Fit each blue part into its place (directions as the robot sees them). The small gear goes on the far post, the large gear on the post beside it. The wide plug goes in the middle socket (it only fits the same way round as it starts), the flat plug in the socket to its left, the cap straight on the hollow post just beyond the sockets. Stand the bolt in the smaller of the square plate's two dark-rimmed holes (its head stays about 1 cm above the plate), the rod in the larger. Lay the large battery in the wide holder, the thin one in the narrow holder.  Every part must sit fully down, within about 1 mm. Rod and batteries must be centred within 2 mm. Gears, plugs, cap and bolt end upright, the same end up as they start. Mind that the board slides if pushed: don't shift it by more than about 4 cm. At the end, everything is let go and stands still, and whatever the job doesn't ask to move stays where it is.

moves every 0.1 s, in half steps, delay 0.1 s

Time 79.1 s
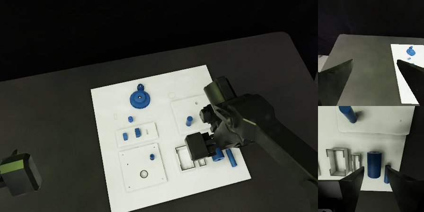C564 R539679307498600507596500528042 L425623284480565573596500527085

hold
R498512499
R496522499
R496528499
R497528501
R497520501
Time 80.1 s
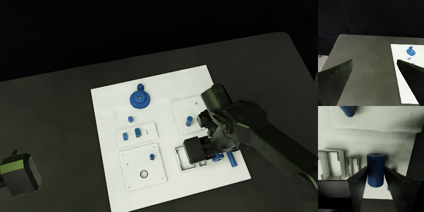C564 R538685307498600507596500529029 L425623284480565573596500527085

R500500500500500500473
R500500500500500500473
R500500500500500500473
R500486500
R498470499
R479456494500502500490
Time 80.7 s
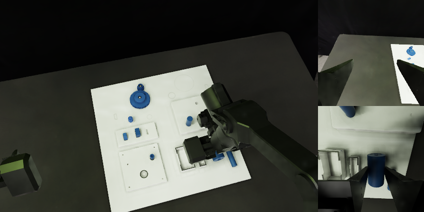C564 R538684307498600506596500529028 L425623284480565573596500527085

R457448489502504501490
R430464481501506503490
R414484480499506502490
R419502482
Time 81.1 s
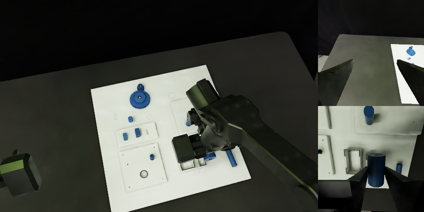C564 R528676305497600507597501526028 L425623284480565573596500527085

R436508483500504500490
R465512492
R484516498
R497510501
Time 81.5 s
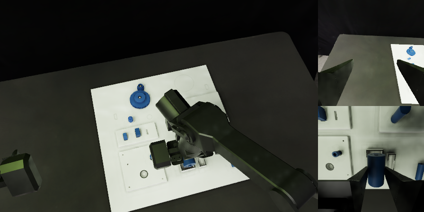C564 R518678302498600506597501524028 L425623284480565573596500527085

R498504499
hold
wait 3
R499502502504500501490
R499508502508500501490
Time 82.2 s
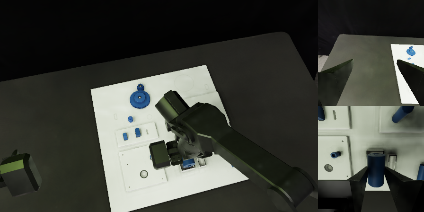C564 R517679302498600507597501524028 L425623284480565573596500527085

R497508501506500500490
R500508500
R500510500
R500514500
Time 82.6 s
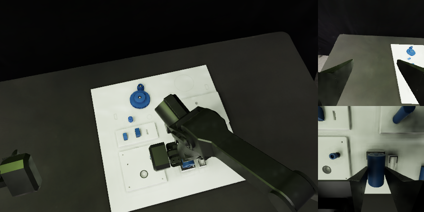C564 R517681302498599510597500524028 L425623284480565573596500527085

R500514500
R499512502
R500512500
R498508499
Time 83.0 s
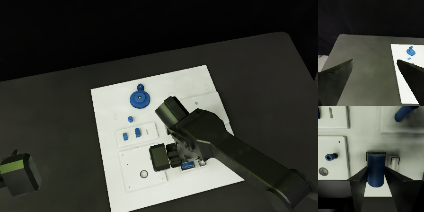C564 R517683302498599510597500524028 L425623284480565573596500527085

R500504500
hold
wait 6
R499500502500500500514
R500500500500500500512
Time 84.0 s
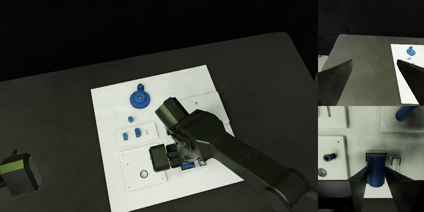C564 R517684302498599510597500524028 L425623284480565573596500527085

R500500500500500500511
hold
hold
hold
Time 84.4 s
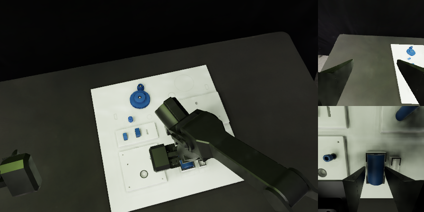C564 R517684302498599510597500524037 L425623284480565573596500527085

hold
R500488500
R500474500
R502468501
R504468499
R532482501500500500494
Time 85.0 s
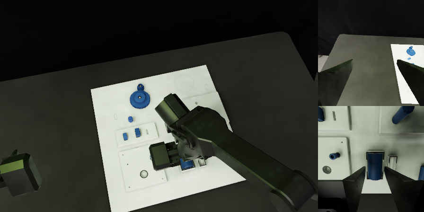C564 R517680302498599510597500524037 L425623284480565573596500527085

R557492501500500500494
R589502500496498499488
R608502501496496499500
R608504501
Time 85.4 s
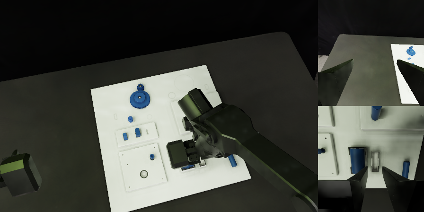C564 R531678302498600509597500524023 L425623284480565573596500527085

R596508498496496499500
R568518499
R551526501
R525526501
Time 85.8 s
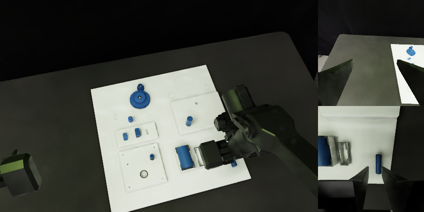C564 R548680302498600506597500526024 L425623284480565573596500527085

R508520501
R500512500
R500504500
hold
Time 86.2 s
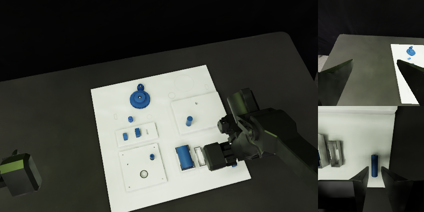C564 R550684302498600507597501526024 L425623284480565573596500527085

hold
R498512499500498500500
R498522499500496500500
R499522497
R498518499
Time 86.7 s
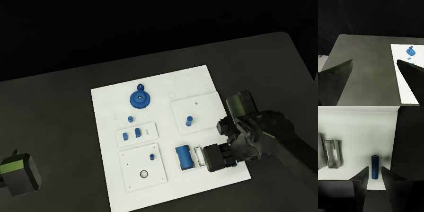C564 R550687302498600507596501527024 L425623284480565573596500527085

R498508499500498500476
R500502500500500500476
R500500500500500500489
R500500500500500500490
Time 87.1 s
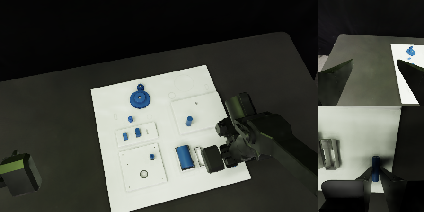C564 R550688302498600507596501527011 L425623284480565573596500527085

R501500498500500500490
R500500500500500500490
R500488500
R496472501
R474464501
R451460501500502500490
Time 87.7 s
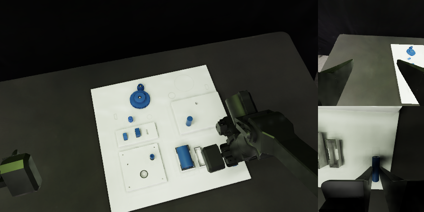C564 R549684302497600507596501528011 L425623284480565573596500527085

R425474503500504500490
R414490503500506500490
R422504504
R439508504500504500490
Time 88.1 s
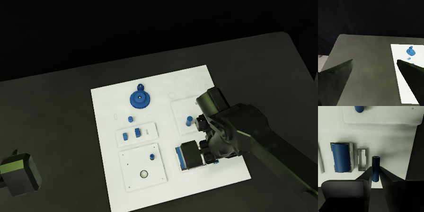C564 R534680303498600507597501526011 L425623284480565573596500527085

R467514503
R485516501
R498510499
hold
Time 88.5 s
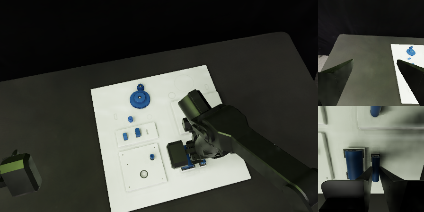C564 R528683303498600507597500524011 L425623284480565573596500527085

hold
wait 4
R502504501502500501490
R501506503506500502490
R499508502
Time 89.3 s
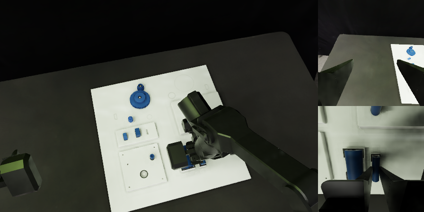C564 R528684303498600508597500524011 L425623284480565573596500527085

R500508500
R499508502
R500510500
R498508499
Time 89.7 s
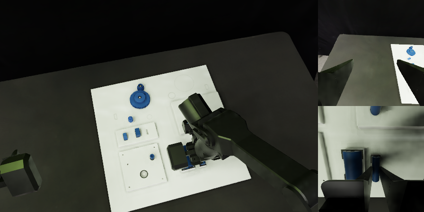C564 R528685303497600509597500524011 L425623284480565573596500527085

hold
hold
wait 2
R500500500500500500514
R500500500500500500511
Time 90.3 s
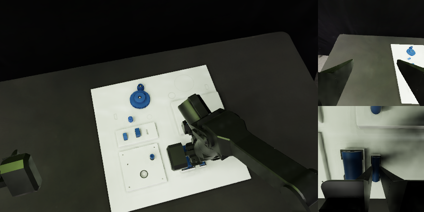C564 R528686303497600509597500524011 L425623284480565573596500527085

R502500501500500500509
R501500498500500500495
hold
hold
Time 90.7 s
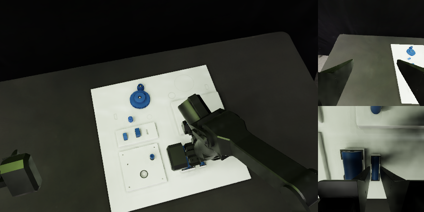C564 R528686303498600509597500524019 L425623284480565573596500527085

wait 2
R500488500
R500474500500496500500
R496446511503486503510
R494426521507476505510
R488434545511468506500
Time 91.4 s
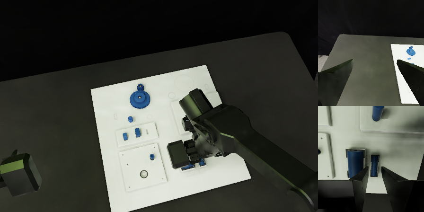C564 R528679304496599510595501530027 L425623284480565573596500527085

R483452564512464507500
R478476579512462507500
R476490585513464505500
R481504572509474503500
